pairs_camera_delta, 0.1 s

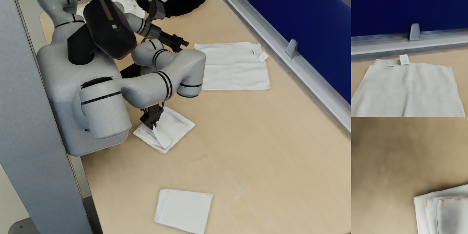R -79 28 1337, -2 67 74, 69 -52 49, 9. L 42 -267 1513, 82 30 48, 14 72 -68, 64. Camera 1082, 0 -67 -74

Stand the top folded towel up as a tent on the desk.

R: position x=+21 y=-25 z=-30 rotation rx=-0.1 ry=+3.8 rz=+3.5 grip=-9
